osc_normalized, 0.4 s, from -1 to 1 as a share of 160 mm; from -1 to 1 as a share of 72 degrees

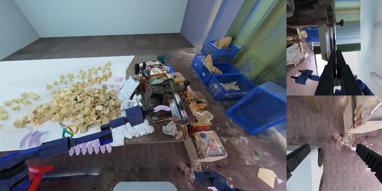R 344 -419 -191, 36 1 -93, 1 -100 0, 82. L 613 -47 236, 31 -95 8, -4 7 100, 1. Base. Camera 292 2 739, 66 1 -75, 0 -100 -1

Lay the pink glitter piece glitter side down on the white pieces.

[-0.002, -0.003, 0.000, 0.000, 0.000, 0.000, -1.00, -0.646, 0.449, -0.384, 0.036, -0.038, -0.158, 1.00, 0.000, 0.000, -0.002]
